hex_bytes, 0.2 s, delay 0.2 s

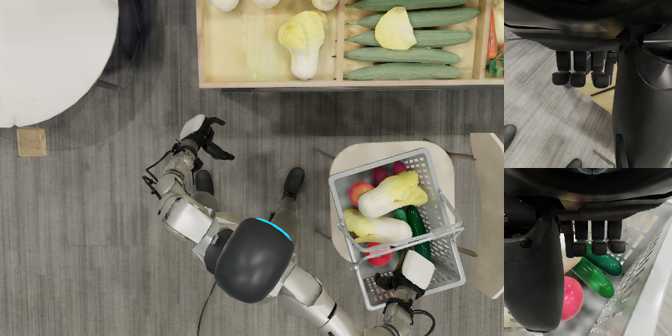R 352 1408 -359, -42 88 21, 62 11 78, 82, tips -60 59 185, -64 156 191, -53 90 120, -71 98 115, -89 105 108. L -115 1577 -19, 79 61 -7, 26 -43 -86, 107, tips -27 -42 191, -29 -165 198, -30 -90 129, -51 -94 125, -70 -101 123. Camera 1731, -2 100 -7, 100 2 0

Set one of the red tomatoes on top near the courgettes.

7E08288157A97EC936228800800800800800800800800800800800800800800800800800800800800800000800800800800800800800800800800800800800800800
